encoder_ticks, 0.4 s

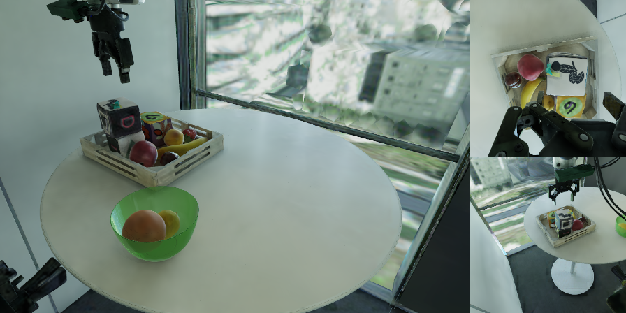R joints 33 22 -11 -100 4 121 31, 602 250 225, 0 -1 -100, 17 99 -1, 88. Camera 153 -404 430, 73 47 -49, 56 -83 4
2419,2294,1922,911,2097,3424,2401,88

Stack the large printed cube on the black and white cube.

2421,2290,1921,906,2098,3425,2400,88
